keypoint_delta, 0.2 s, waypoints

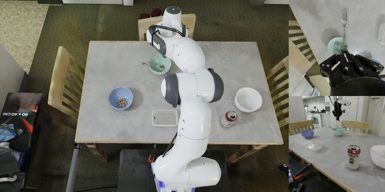R 118 1139 849, -3 100 -1, -23 -2 -97, 15. Camera 1333, 0 89 45, 100 1 0

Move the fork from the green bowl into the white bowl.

R588495450498500492500502523
